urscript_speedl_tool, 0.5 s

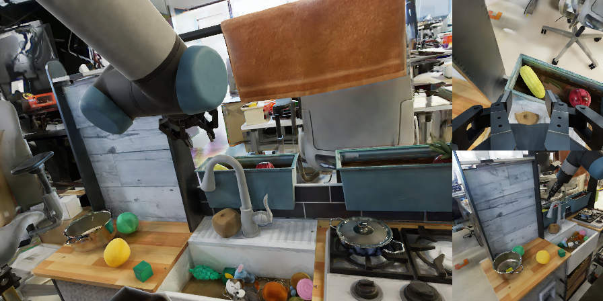R -96 161 641, 10 81 58, 99 -11 -1, 44. Camera 428, -6 30 95, 98 19 0

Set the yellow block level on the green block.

speedl(in_tool([-0.164, -0.140, -0.223, 0.00, 0.00, 0.00]), a=5)
rq_move(122)
